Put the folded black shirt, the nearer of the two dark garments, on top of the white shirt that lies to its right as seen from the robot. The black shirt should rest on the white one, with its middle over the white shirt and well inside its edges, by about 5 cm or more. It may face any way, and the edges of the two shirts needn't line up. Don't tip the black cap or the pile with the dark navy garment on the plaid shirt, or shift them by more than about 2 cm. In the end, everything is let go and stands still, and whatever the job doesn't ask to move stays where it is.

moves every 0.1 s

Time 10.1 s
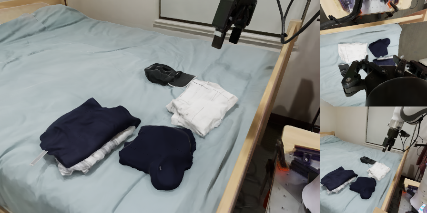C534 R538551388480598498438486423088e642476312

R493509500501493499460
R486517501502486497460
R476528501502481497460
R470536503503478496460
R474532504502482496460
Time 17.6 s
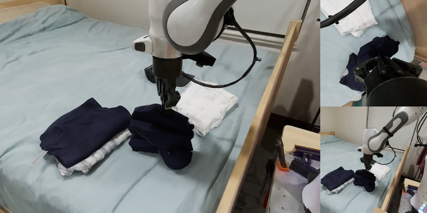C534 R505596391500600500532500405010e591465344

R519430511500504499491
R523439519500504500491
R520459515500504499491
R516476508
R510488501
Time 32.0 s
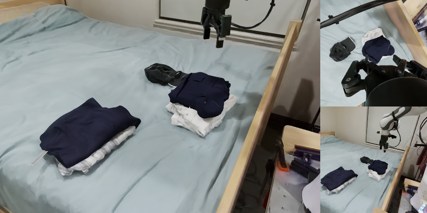C534 R544570448500600500529500404089e600465349

hold
hold
hold
hold
hold
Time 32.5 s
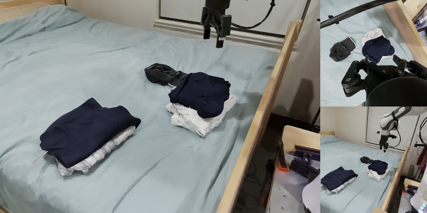C534 R544570448500600500529500404089e600465349

hold
hold
hold
hold
hold
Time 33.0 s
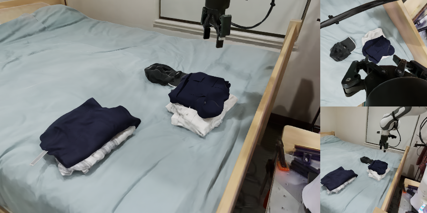C534 R544570448500600500529500404089e600465349

hold
hold
hold
hold
hold
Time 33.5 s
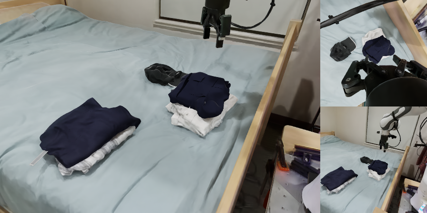C534 R544570448500600500529500404089e600465349

done
